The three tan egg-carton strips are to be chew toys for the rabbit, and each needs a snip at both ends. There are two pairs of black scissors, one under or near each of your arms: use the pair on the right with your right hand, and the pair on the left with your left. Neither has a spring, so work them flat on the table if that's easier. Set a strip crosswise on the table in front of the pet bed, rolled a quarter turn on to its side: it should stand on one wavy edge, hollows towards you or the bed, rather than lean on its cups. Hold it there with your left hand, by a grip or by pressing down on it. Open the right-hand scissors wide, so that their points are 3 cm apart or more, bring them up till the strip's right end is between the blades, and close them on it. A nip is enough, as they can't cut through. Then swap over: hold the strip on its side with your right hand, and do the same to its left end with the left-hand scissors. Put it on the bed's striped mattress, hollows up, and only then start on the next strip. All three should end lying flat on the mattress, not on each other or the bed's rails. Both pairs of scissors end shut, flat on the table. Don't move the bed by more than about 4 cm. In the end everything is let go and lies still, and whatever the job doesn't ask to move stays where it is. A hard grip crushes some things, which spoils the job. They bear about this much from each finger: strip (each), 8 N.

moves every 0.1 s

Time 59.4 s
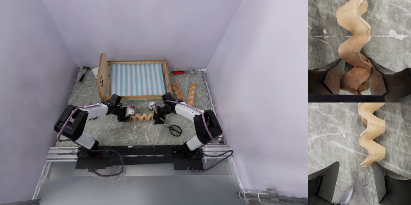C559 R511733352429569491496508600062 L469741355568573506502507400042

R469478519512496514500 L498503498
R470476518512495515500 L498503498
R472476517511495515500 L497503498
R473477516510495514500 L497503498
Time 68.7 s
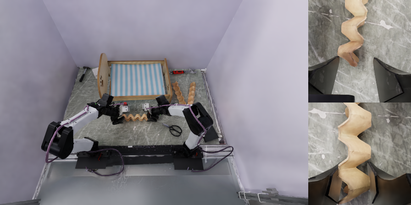C559 R499741358422563495490496599043 L459729350565574516520503402064

R500499501505501497500 L465489505503472498500
R501499501506501496500 L464489505504471498500
R500498500508500495500 L464489506504471498500
R501498500509500494500 L464489506504472499500
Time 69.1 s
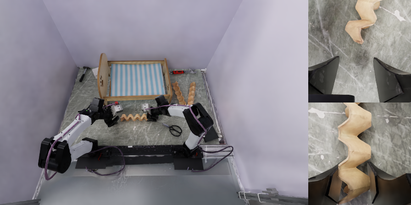C559 R498741359423564497491493599043 L448729348559574533546503411064

R502499499509500494500 L463490505503472499500
R503499499509500494500 L462491503503472499500
R503499498509499494500 L462492502502472499500
R504499497507499495500 L462491503503472500500
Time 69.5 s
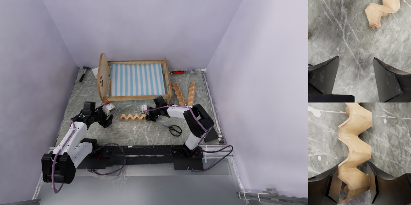C559 R498741359427569503491486599043 L436728348547573550572502430064

R504499496505499497500 L462492503502473500500
R505500496504499498500 L462493504502473500500
R505500496503499499500 L461493505502473500500
R504500495 L461493507503473500500
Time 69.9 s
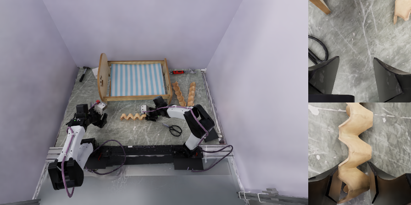C559 R499741359429570505491484598043 L425729348532574560588501452064

R503500495 L461492508503473500500
R501500496 L461491511504473501472
R499500497 L461490515504473501472
R499500497 L461489523506472502481
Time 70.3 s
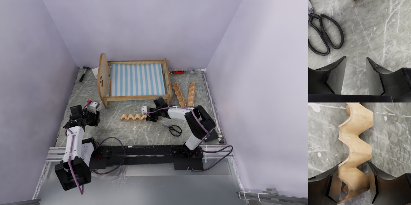C559 R499741359429570506490482598043 L415730348517575564597498477037

R499500498 L459488531507472503500
R499500498 L462488538507474503500
L466486542508477504500
L469480544510480505500
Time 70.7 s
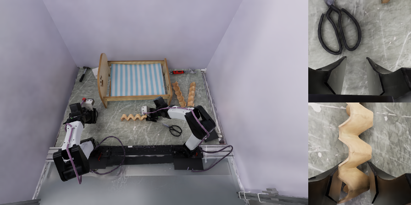C559 R499741359429570506490482598043 L408735352504580560600496499037

L472474544513483506500
L476467543515488507500
L479465542516490507500
L482467539514492507500
